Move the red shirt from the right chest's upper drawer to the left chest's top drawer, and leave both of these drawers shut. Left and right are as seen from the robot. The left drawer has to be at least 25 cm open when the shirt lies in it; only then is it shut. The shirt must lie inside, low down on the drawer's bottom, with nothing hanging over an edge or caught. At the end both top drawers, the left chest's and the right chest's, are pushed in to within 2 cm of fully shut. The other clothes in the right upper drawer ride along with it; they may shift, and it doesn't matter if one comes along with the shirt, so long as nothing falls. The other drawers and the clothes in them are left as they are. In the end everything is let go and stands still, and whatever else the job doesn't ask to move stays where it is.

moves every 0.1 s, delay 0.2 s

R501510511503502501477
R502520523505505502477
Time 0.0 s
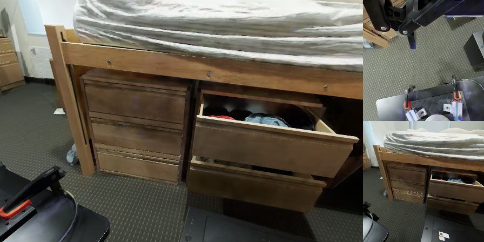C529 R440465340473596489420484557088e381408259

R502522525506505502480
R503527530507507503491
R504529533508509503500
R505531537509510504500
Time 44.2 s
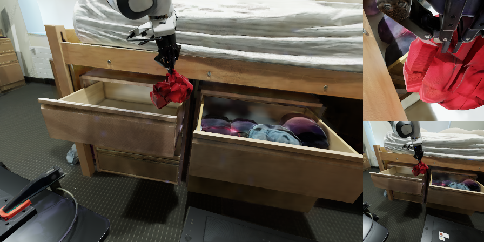C529 R492547441517593533560464572010e408433348

R459494510499497500490
R466494507
R465496507499498501490
R464498508498497500490
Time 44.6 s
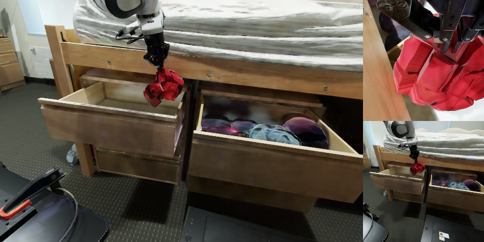C529 R480547445516593533556464574010e404431348

R460499510498496500490
R468498507
R470507507499498500490
R473516507
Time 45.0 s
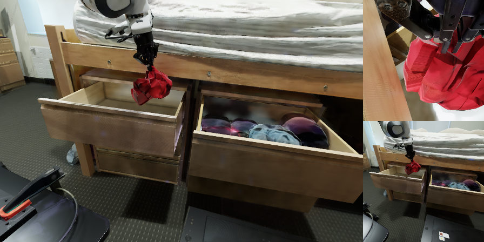C529 R469548450514593533552465578010e400431348

R474523507499499500490
R481534507
R489542506
R496546505
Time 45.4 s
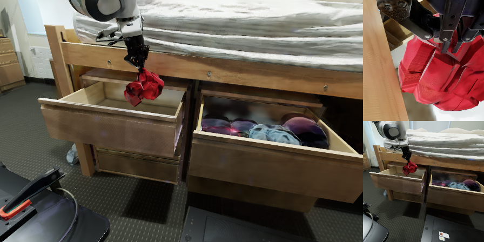C529 R459552452512594533549466580010e397432349

R502550505
R506550507
R509548509
R510549510
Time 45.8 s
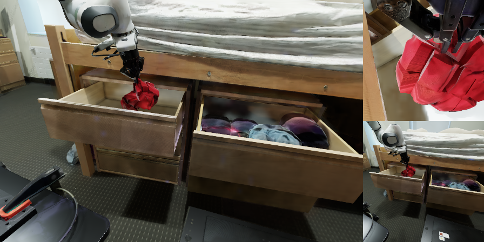C529 R455565452513594532549466580010e397438354

R510549511
R509549510
R508551509
R507553508
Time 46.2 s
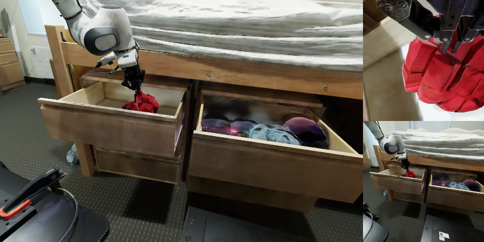C529 R455579452513594532550466580010e400447359

R507550508
R506545508
R506539508
R506532509
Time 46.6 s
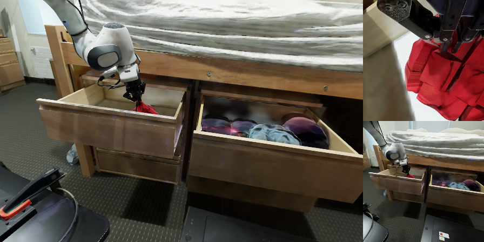C529 R456592453513594531550466580010e403456362

R506522509
R506519507
R505518505
R505518504
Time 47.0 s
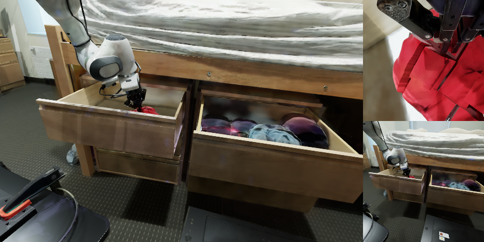C529 R456600454514594532549466580010e404463364

R504519503
R505520502
R504520501
R504522500
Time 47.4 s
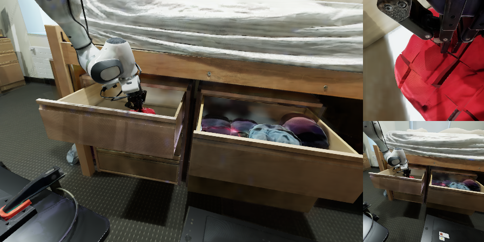C529 R456603454514594532549465580010e405466365

R503520499
R503519498
R503518497
R503518496
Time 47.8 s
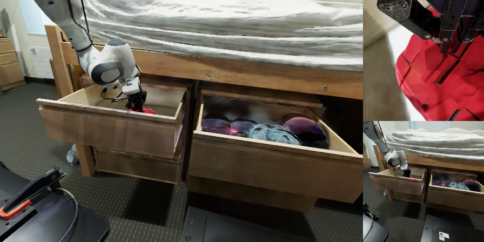C529 R456604455514593533549464579010e405467365

R504517496
R504515497
R503507502
R501500504
